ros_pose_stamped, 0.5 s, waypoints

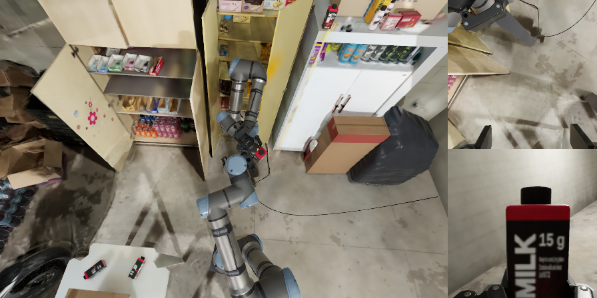R -76 -76 660, -80 57 -18, 60 78 -19, 51. L 56 79 703, 12 -28 -95, -67 69 -28, 80. Camera -11 518 1725, 11 -48 -87, -98 -22 0
right_pose: {position: {x: -0.0757, y: -0.0755, z: 0.6596}, orientation: {x: -0.306, y: -0.705, z: -0.133, w: 0.625}}
right_gripper: {position: 0.0509}
left_pose: {position: {x: 0.0558, y: 0.0786, z: 0.7026}, orientation: {x: -0.363, y: 0.919, z: -0.153, w: 0.002}}
left_gripper: {position: 0.0796}

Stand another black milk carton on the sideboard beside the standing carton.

right_pose: {position: {x: -0.1962, y: -0.2372, z: 0.7226}, orientation: {x: -0.063, y: -0.712, z: 0.042, w: 0.698}}
right_gripper: {position: 0.0102}
left_pose: {position: {x: 0.1670, y: 0.1794, z: 0.5811}, orientation: {x: -0.678, y: 0.726, z: -0.075, w: 0.090}}
